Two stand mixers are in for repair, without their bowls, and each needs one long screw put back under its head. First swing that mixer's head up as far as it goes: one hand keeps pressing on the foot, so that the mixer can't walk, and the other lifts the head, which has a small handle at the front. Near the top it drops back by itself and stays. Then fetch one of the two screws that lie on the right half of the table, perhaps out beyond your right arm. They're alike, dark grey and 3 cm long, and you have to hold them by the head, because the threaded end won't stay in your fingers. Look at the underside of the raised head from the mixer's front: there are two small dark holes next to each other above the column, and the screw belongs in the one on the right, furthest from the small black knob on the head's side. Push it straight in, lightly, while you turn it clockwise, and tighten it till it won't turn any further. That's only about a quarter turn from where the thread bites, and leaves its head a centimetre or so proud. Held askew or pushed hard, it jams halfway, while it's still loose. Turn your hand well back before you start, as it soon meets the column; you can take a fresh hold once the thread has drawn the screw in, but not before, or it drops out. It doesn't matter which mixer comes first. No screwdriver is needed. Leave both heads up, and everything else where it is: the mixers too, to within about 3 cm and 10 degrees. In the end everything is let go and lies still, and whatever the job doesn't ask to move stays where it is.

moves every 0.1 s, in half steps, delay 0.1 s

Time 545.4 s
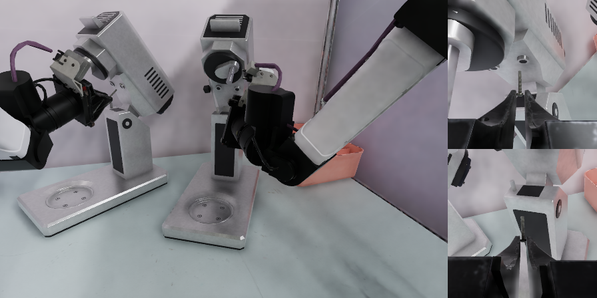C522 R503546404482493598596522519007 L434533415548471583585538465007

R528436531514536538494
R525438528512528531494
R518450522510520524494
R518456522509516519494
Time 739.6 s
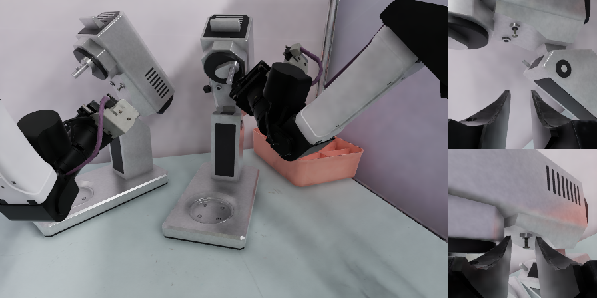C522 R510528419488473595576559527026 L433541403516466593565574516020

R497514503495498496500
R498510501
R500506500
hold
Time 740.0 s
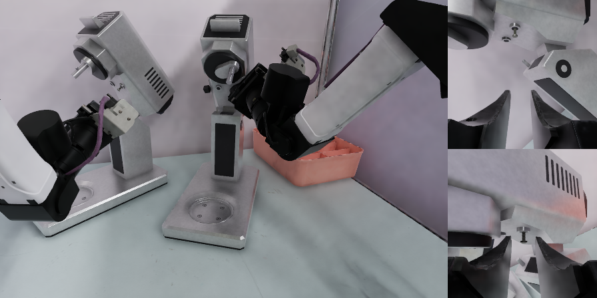C522 R509530419486476596577558526026 L433541403516466593565574516020

hold
hold
hold
R504500501501500502473
R502500501501500502473
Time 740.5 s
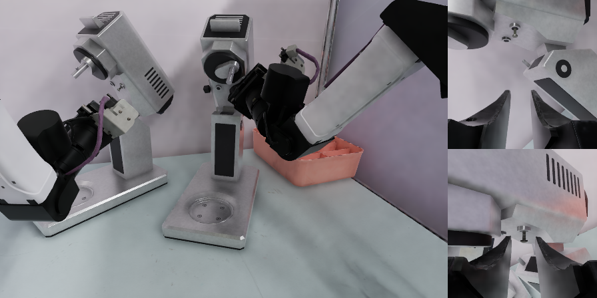C522 R509530419486476596577558526022 L433541403516466593565574516020

R502500501501500502482
R502498501501500502494
R502498501501500502494
R502498501501500502494
R501498498503496505494
R501498498503492509494
R501500498505484518494
R499500498508476528494
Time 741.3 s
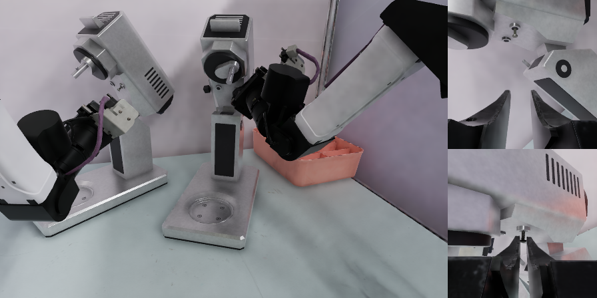C522 R509530419485476596577558527007 L433541403516466593565574516020

R499500498510470536494
R499500498511468541494
R499500498510468543494
R497498497510466543494
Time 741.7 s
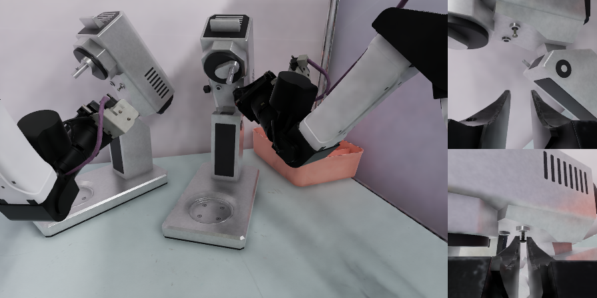C522 R509531420478470593564568536007 L433541403516466593565574516020

R497498495510472536494
R497498495508476528494
R497498495505484518494
R497498495505490510494
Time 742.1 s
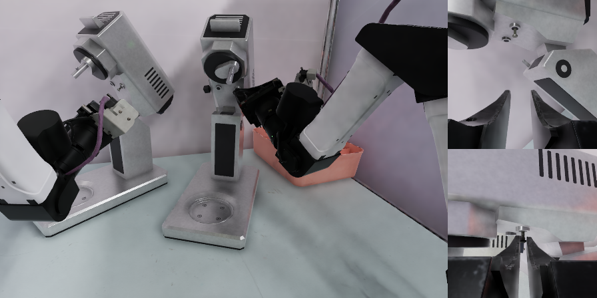C522 R509531420474464589548575545007 L433541403516466593565574516020

R497498495504492507494
R497496495505494506494
R497496495503494505494
R497496495503496503494
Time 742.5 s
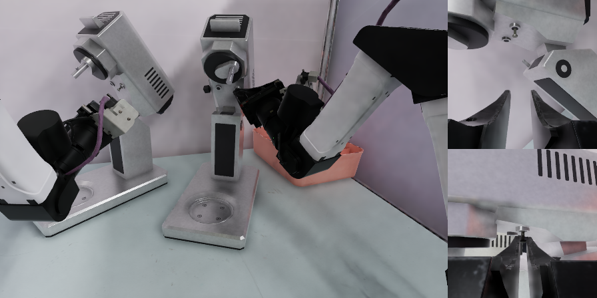C522 R509531420473463589545576546007 L433541403516466593565574516020

R497496495
R497496495
R497496495
R499496498
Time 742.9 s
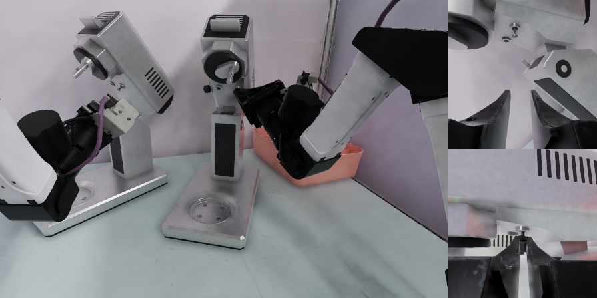C522 R509531420472462588544577547007 L433541403516466593565574516020

R501496498
R501496498502500501518
R501496498502500501518
R501496498502500501516
R503506503
